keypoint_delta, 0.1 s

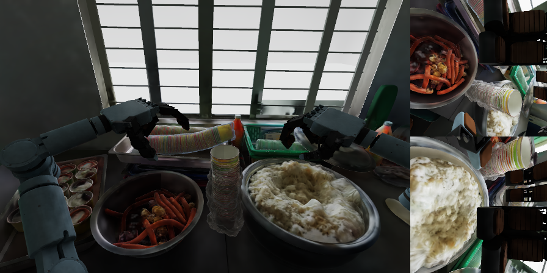R 255 274 472, -20 96 18, 33 24 -91, 39, tips -73 -73 108, -78 -121 115, -57 -135 114, -14 -81 61, 5 -92 53. L -116 250 464, 23 97 7, 46 -17 87, 115, tips -79 57 118, -103 183 107, -80 198 102, -12 82 61, 8 92 53. Base. Camera 617, 0 44 90, 100 0 0

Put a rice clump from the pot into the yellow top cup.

R501501500495496511503502489t500502502i497493502m497492502r500500500 L500500500502499504498501496t501501500i500500500m500499500r500500500
